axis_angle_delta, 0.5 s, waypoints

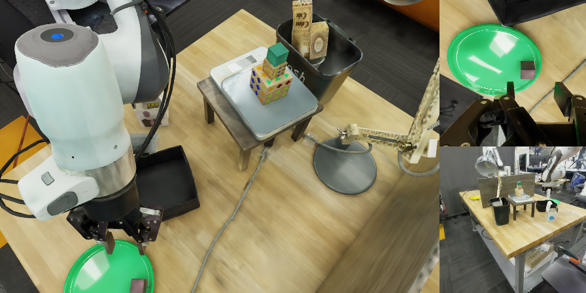R 694 -371 122, 25 -33 -91, 76 65 -2, 49. Camera 852 -312 618, -30 34 -89, 75 66 0

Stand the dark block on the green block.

position: 2.9 -2.8 -5.8; rotation: -0.48 -0.86 -0.14 2.7; gripper: 4.9
